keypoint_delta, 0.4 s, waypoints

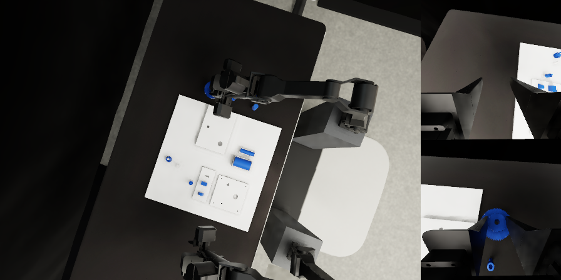R 9 1131 217, -64 76 14, 22 0 98, 29. L -64 1060 -305, -57 82 7, 12 0 99, 50. Camera 1196, 0 100 4, 100 0 0

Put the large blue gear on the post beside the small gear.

R428494419506499477487499463 L500500500501500504500500496
